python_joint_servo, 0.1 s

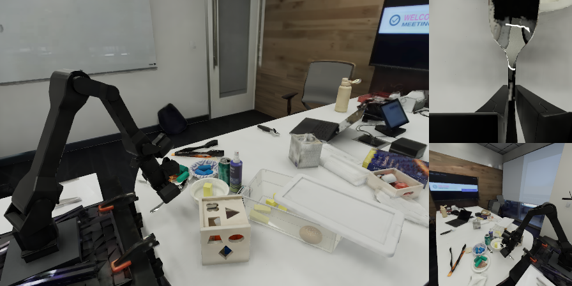R joints 25 123 52 -1 6 18, 346 143 86, 32 4 -95, 10 -99 -1, 5. Camera 150 -532 630, 45 77 -44, 86 -51 -2
arm.servo_j([0.437, 2.144, 0.910, -0.022, 0.098, 0.321])
arm.gripper.move(0.005)

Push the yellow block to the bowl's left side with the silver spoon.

arm.servo_j([0.435, 2.193, 0.960, -0.086, 0.069, 0.309])
arm.gripper.move(0.000)
